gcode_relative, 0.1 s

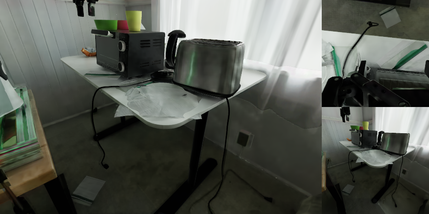R 335 57 263, -13 -3 -99, -13 99 -1, 88. Camera 117 -649 251, 56 67 -48, 77 -64 1

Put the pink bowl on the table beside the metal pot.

G91 G1 X14.9 Y18.0 Z11.7 A-0.3 B-1.0 C2.9 S74.0
